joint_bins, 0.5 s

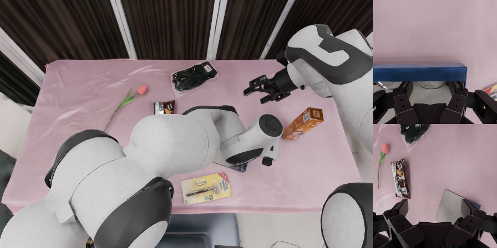R joints -9 19 -1 -108 37 114 -76, 602 -239 214, -2 55 -84, 2 -84 -55, 85. L joints -25 43 -25 -104 26 140 -3, 432 -228 25, 0 0 -100, -96 27 0, 59. Camera 197 -8 866, 40 1 -92, 6 -100 2

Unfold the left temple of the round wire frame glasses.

128 128 128 128 128 128 128 254 132 125 128 124 127 129 130 29
